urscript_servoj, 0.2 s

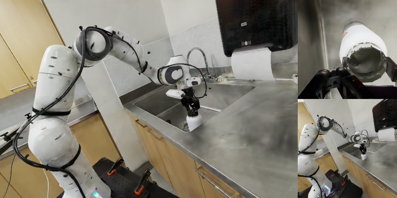R joints -8 34 -7 -104 4 137 7, 625 -168 231, -3 -2 -100, 42 91 -3, 63. Camera -63 -576 659, 66 69 -31, 60 -73 -33
servoj([-0.1465, 0.5954, -0.1186, -1.8127, 0.0759, 2.3913, 0.1168])
rq_move(74)

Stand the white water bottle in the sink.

servoj([-0.1586, 0.5858, -0.1122, -1.8414, 0.0988, 2.4220, 0.0850])
rq_move(191)
